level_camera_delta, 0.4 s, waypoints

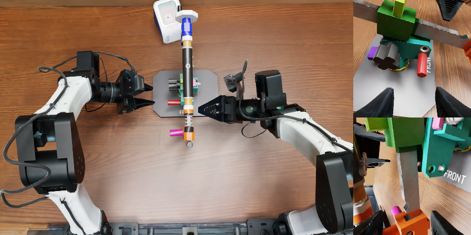R 82 781 276, -90 42 13, 44 88 20, 45. L -78 793 326, 89 44 11, 12 1 -99, 40. Camera 896, 0 95 31, 100 0 0

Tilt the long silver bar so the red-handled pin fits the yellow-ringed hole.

R546447464505518501501 L451443492502476499501
